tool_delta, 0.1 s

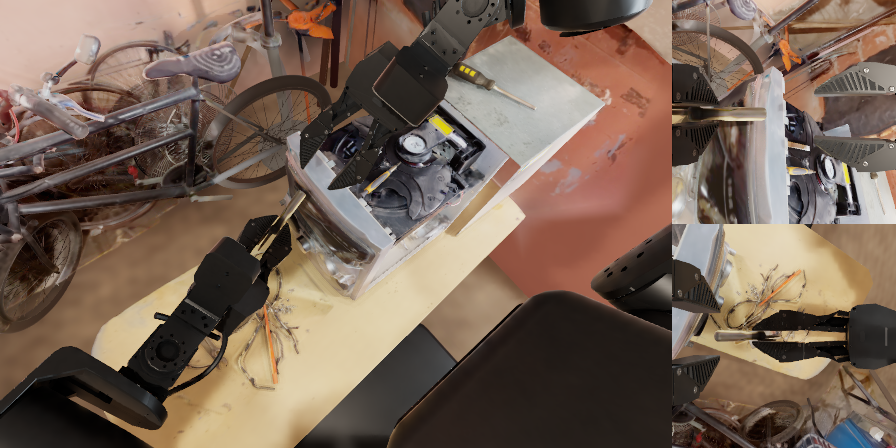R -19 387 261, -53 82 -19, -78 -39 48, 42. L -94 465 205, 25 52 82, 79 39 -48, 15. Camera 816, 0 91 42, 100 0 0

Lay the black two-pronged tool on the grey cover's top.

R501501511500500500501 L501500499500500500485
